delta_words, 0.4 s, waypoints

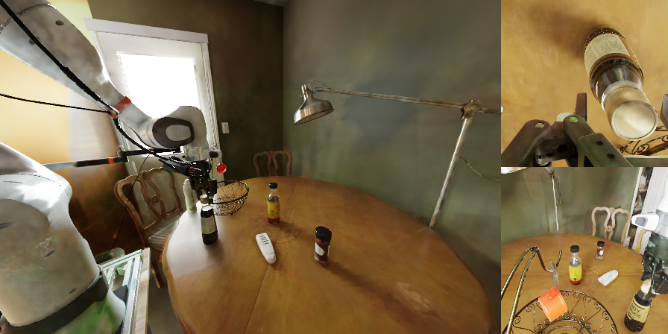R -198 269 508, 0 100 0, -83 0 56, 61. Camera 466, -2 27 96, 100 6 0

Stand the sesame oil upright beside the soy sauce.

R right 10 up 40 away 4 cw 1 open 14
